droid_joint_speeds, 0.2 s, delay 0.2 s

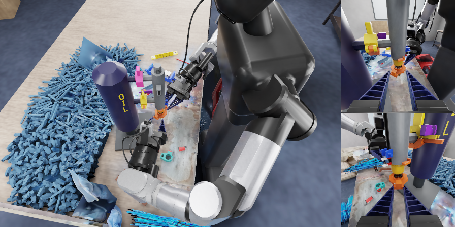R joints 11 -50 42 -130 17 3 -54, 274 -21 165, 63 76 -18, 77 -64 1, 24. L joints -49 59 -63 -73 -18 -74 26, 314 69 206, -25 -96 -13, -97 25 1, 43. Camera 278 469 887, -3 -53 -85, -100 5 0

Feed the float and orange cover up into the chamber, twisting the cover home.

[0.00, -0.05, 0.00, -0.10, -0.02, 0.07, 0.01, 1.00, 0.00, 0.00, 0.00, 0.00, 0.00, 0.00, 0.00, 0.58]
